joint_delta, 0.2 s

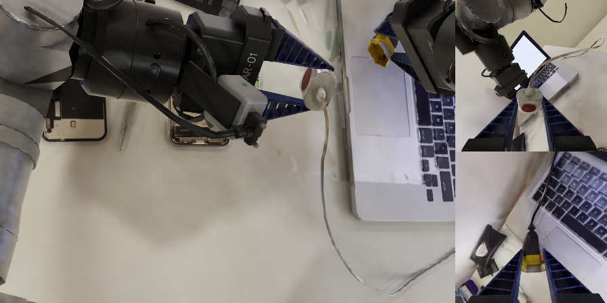R joints -26 -33 29 -110 -18 84 6, 419 -186 75, 48 -5 -88, -71 -60 -36, 36. L joints -27 17 -12 -68 103 80 -126, 329 -46 156, -13 -98 -13, -68 18 -71, 42. Camera 129 213 708, 23 -27 -94, -7 -96 26

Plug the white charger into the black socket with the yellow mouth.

R554493458466453439509464 L500500500500500500500458
